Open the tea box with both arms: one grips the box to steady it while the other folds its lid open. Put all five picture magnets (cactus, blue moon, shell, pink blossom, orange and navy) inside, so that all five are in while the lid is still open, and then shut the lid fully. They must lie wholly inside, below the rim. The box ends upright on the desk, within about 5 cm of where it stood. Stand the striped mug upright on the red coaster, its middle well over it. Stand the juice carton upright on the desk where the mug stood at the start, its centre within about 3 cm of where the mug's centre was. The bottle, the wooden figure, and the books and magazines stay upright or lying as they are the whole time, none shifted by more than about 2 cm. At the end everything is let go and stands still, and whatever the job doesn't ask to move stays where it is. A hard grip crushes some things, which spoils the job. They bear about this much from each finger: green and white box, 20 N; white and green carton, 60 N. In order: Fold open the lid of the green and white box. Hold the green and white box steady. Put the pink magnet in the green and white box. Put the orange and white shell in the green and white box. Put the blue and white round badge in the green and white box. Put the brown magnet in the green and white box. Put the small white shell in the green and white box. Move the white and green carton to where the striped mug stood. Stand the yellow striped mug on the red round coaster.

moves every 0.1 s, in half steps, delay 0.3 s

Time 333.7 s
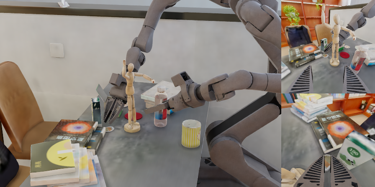C523 R463711655462573443416499554019e535587751 L514674616436549559568500574099e653620576

hold
hold
hold
R500504498
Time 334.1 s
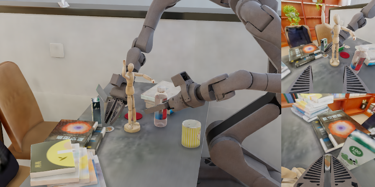C523 R464711655463573442416500554019e535588751 L514674616436549559568500574099e653620576

R498506498
R496512498
R496516498
R498516498
R498514500
R496512500
